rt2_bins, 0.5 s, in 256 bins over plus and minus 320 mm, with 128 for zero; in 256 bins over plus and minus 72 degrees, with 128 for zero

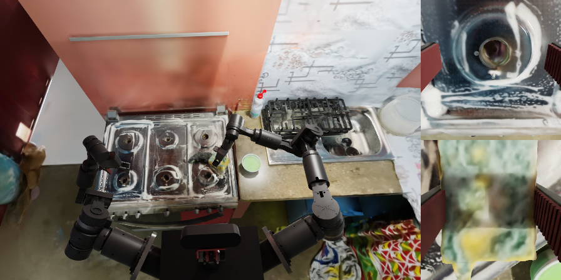R 438 -71 111, 9 12 -99, 80 -60 0, 63. L 375 469 155, 1 1 -100, 0 -100 -1, 86. Camera -97 3 1366, 47 -2 -88, -5 -100 0

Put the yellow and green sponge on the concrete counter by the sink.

0 128 128 136 128 128 128 137 128 128 128 128 128 128 0
